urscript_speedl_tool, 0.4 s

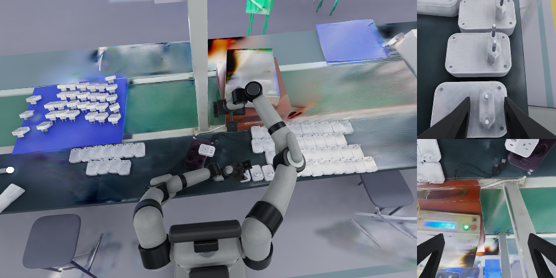R 69 891 706, -4 94 34, -100 -1 -9, 89. L 167 1220 546, 69 71 13, 18 1 -98, 36. Camera 1255, -2 84 54, 100 2 0

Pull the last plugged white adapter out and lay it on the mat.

speedl(in_tool([0.000, 0.000, 0.000, 0.00, 0.00, 0.00]), a=5) # right
rq_move(1) # right
speedl(in_tool([0.017, -0.001, -0.041, 0.00, 0.01, 0.00]), a=5) # left
rq_move(148) # left
